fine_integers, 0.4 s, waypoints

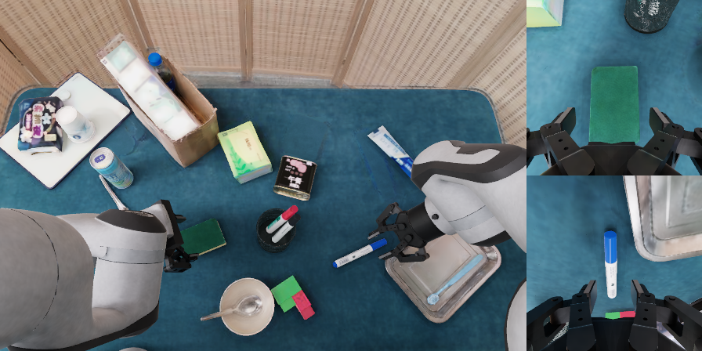R 310 -288 65, -26 50 -83, -89 -45 1, 40. L 306 155 62, 20 -43 -88, -90 -43 0, 83. Camera 161 -7 865, 36 -1 -93, 4 -100 2
31030,-28847,6483,-23356,14426,7218,3962,30593,15540,6205,23833,-15011,5992,8348

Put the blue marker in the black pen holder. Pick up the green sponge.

31360,-28976,5927,-23168,14367,7311,3945,30099,15637,6297,23895,-15082,5926,8364
